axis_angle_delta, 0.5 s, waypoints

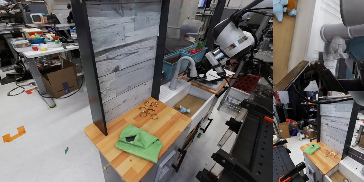R 672 -339 75, 53 42 -74, 74 19 64, 45. Camera 366 390 449, 59 -58 -56, -68 -73 4

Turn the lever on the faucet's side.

position: -1.0 0.3 0.1; rotation: -0.52 -0.85 -0.11 0.9; gripper: 4.5
